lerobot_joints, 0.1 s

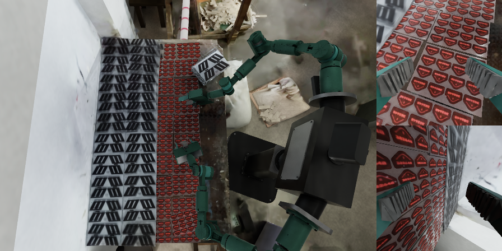R joints -54 63 26 -82 -9 44 -19, 590 -174 80, 79 31 -53, 50 18 85, 80. L joints 40 77 -15 -72 -33 47 -30, 509 67 59, 40 -47 -79, -77 -64 -1, 80. Camera 408 244 1471, 8 -20 -98, -94 -34 0
{"right_j1.pos": -53.7, "right_j2.pos": 63.1, "right_j3.pos": 25.9, "right_j4.pos": -82.0, "right_j5.pos": -9.3, "right_j6.pos": 43.9, "right_j7.pos": -18.5, "right_grip.pos": 100, "left_j1.pos": 39.9, "left_j2.pos": 76.9, "left_j3.pos": -15.1, "left_j4.pos": -72.4, "left_j5.pos": -33.2, "left_j6.pos": 47.1, "left_j7.pos": -30.3, "left_grip.pos": 100}

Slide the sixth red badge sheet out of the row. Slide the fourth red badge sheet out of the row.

{"right_j1.pos": -53.4, "right_j2.pos": 63.3, "right_j3.pos": 25.0, "right_j4.pos": -81.5, "right_j5.pos": -9.7, "right_j6.pos": 43.2, "right_j7.pos": -18.6, "right_grip.pos": 100, "left_j1.pos": 39.9, "left_j2.pos": 76.9, "left_j3.pos": -15.1, "left_j4.pos": -72.4, "left_j5.pos": -33.2, "left_j6.pos": 47.1, "left_j7.pos": -30.3, "left_grip.pos": 100}
